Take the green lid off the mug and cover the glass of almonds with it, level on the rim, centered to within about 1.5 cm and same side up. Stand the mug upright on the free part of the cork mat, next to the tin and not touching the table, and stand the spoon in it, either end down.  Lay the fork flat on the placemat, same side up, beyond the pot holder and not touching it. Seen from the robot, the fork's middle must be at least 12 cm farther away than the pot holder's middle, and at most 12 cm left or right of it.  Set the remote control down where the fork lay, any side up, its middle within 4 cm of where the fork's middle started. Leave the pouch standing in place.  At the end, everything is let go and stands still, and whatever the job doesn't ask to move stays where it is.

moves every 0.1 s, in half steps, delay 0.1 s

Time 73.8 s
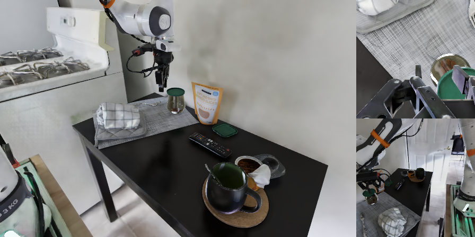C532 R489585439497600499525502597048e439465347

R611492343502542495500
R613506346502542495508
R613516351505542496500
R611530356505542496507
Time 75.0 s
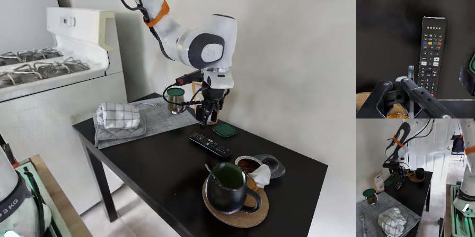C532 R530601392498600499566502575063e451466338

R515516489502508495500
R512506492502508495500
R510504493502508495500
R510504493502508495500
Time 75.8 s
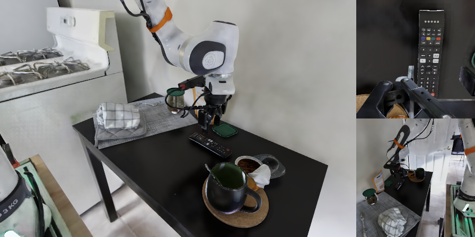C532 R532603391499600500569500572063e452467338

R497502495
R496500497
hold
hold
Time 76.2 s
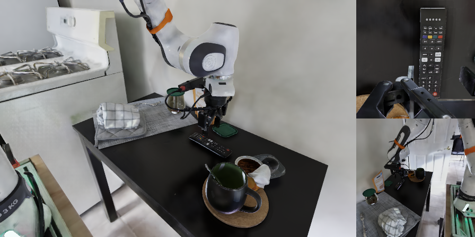C532 R532604390499600500570500572063e453468338

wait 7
R498520501
R498544501
R500564500
R501580502
R504582503
R506576504
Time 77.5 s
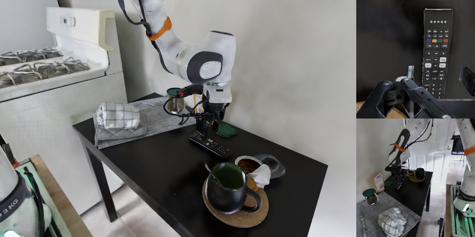C532 R530611390500600500569500572063e455470340

R509562505
R511550508
R511534510
R514522511
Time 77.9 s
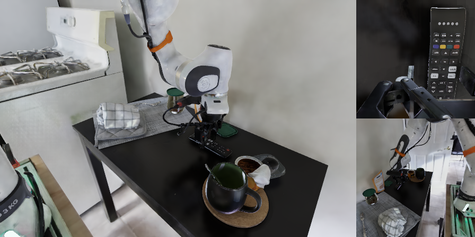C532 R530618389500600499569501572063e457473342

R514514511
R514512511
R514512511502502499460
R513512509503502501460
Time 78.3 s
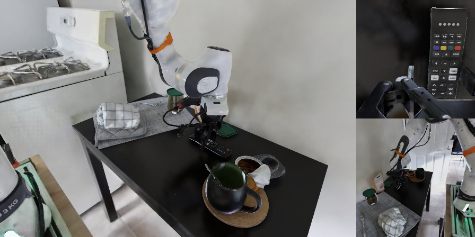C532 R530619389500600499569500572055e458474343

R511512508503502501460
R507510505501502502460
R504508503501500502460
R501508502501500502460
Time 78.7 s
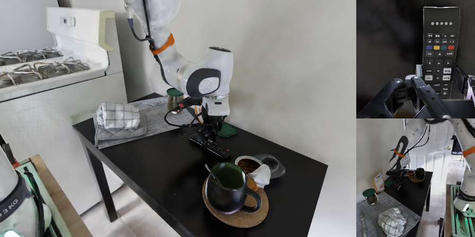C532 R532619390500600500570500571043e458475343

R498508501501498502460
R497508499
R497508499
R497508499
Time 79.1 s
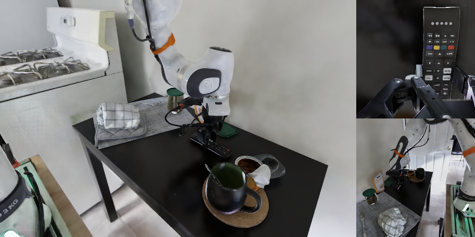C532 R532619390500600501570499571043e459475343

R497508499
R497508499
R497508499
R497508499
R497508499
R497508499
R497508499
R497508499
R497508499
R497508499
R497508499
R497508499
R497508499
R497508499
R497484499
R497460499
R475448494498496501490
R453436489498492501490
R405434477498486501490
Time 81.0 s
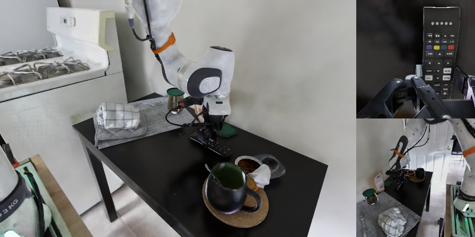C532 R531617391500600501569499572043e456473342

R359434465498480501490
R323438454498474501490
R304444447499472498490
R298450439498472496490
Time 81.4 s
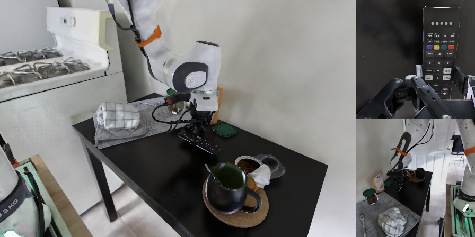C532 R514614389497600500563501578043e449467339

R298456435499470494490
R303460435499472494490
R308466437501472493490
R326470442502476495490
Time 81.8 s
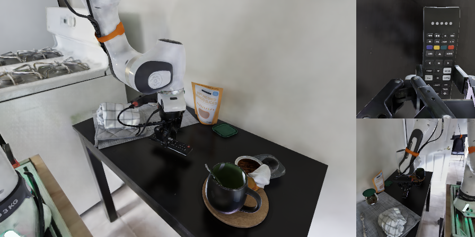C532 R487613384497600499551502586043e438458334

R343476446502480495490
R374486454502484495490
R399494460502486495490
R432506468502492495490
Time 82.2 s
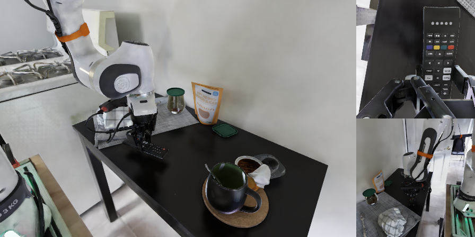C532 R468614379497600499543502590043e431455331

R457514476502496495490
R474518483502498495490
R483522488
R484516490
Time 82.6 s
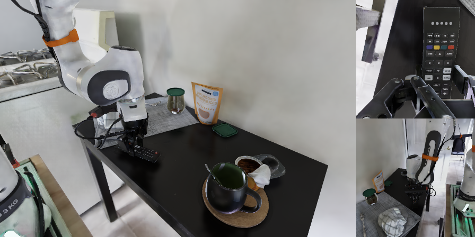C532 R464617377498600500541501591043e431455331

R487508491
R488500493
R490496494
R490496494500498496521
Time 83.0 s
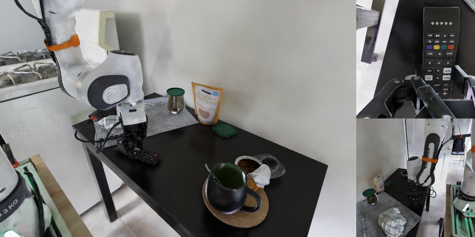C532 R464619377498600500541501591043e432456333

R489496492500498496521
R489496492501500497521
R489496492502500499515
R495494494500500500506
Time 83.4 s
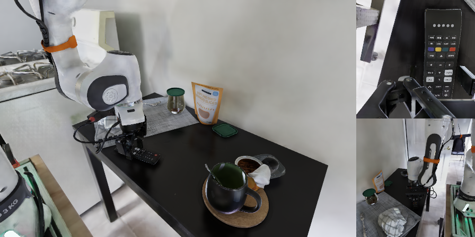C532 R463619377500600500541500591064e432456333

R497492495
R499492498
R500492500
R499492498
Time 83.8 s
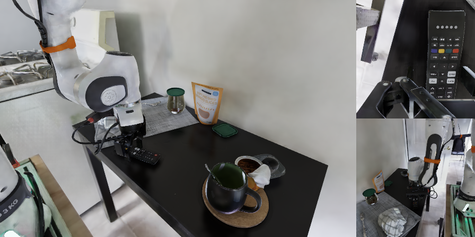C532 R463619376500600500541500591064e432456333

R499494498
R499496498
hold
hold
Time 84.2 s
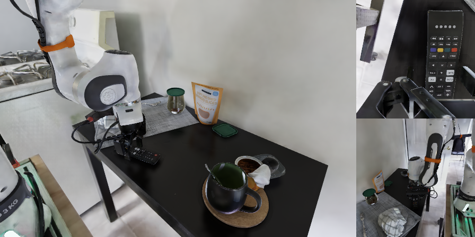C532 R463618376500600501541499591064e431455332

hold
hold
hold
hold
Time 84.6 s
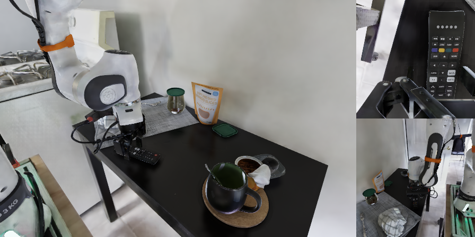C532 R462619376500600500541500591064e431455332

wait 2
R504476503
R504452503
R506416508502500499506
R508390512502500499506
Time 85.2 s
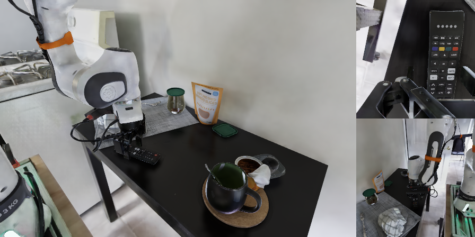C532 R463615376499600499541502591065e427453327

R509378514504500498512
R507378514504500498506
R502394514504500500509
R500410513
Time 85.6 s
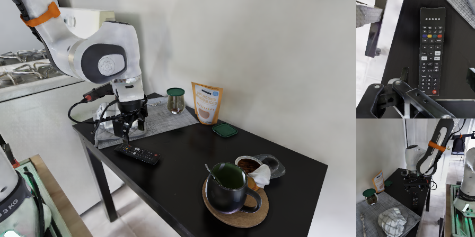C532 R465598377501600499541501591076e417449314

R497434512504500503507
R497452512
R495474513
R495488513
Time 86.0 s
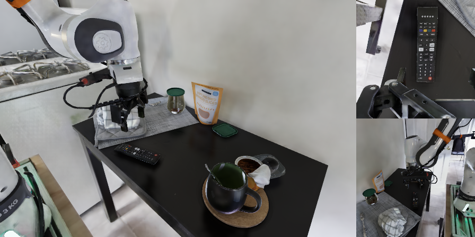C532 R466589377501600499542500591083e411448306

R495498513
R495502513
R495502513
R495502513
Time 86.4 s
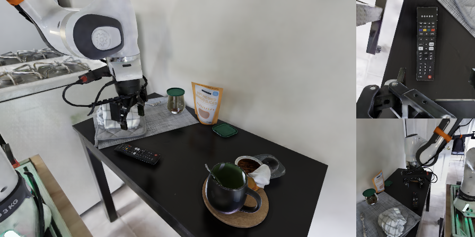C532 R465588378501600499542500591083e410448305

R497502512
R498502510
R500504504
R501506502
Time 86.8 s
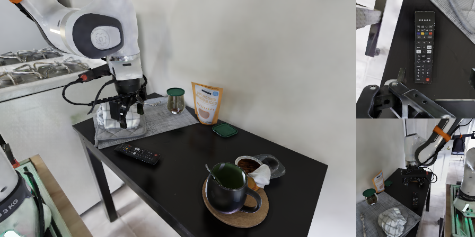C532 R464588379500600501541500591083e410448305

R503506501
R504504500
R504502500
hold
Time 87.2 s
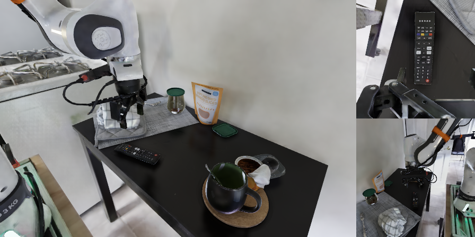C532 R465588379499600500541500591083e410448306

hold
hold
hold
hold
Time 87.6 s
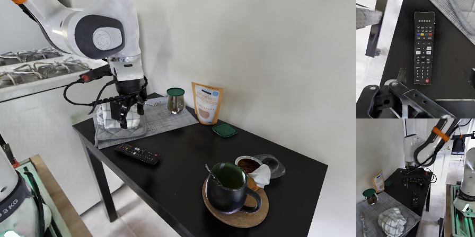C532 R465589379499600500541500591083e411448306

hold
hold
hold
hold
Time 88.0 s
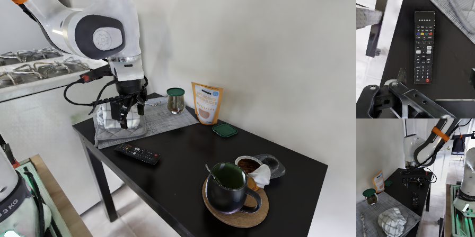C532 R465589379499600500541500591083e411448306

hold
hold
hold
hold
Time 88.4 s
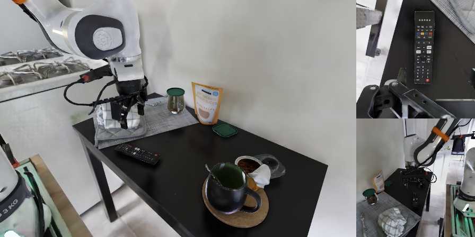C532 R465589379499600500541500591083e411448306

hold
hold
hold
hold
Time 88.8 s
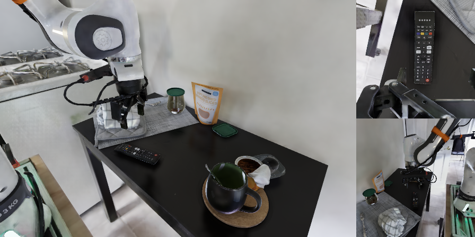C532 R465589379499600500541500591083e410448306

done
